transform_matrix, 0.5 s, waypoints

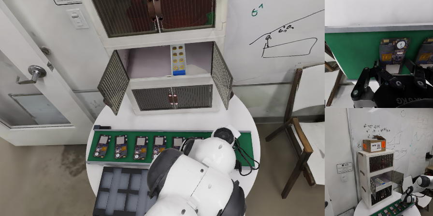R 620 -221 52, 26 1 -96, -5 100 -1, 74. Camera 166 -185 1166, 50 20 -84, 14 -98 -15
matrix: -0.964 -0.049 0.263 0.620 -0.049 0.999 0.005 -0.221 -0.263 -0.008 -0.965 0.052; gripper: 0.074

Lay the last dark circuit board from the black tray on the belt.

matrix: -0.841 -0.515 0.167 0.554 -0.513 0.856 0.058 -0.181 -0.173 -0.037 -0.984 0.102
